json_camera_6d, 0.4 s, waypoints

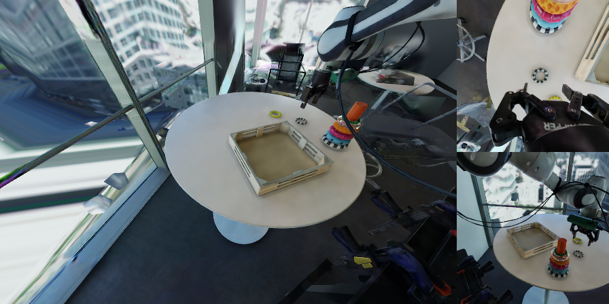R 399 -231 713, -2 69 72, -85 37 -38, 87. Camera 446, 1 -69 -72
{"arm": {"position": [0.399, -0.231, 0.713], "rotation": [0.528, 0.617, -0.584, -0.849, 0.370, -0.377], "gripper": 0.087}}

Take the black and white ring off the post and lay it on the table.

{"arm": {"position": [0.400, -0.231, 0.715], "rotation": [0.529, 0.615, -0.585, -0.848, 0.377, -0.371], "gripper": 0.087}}
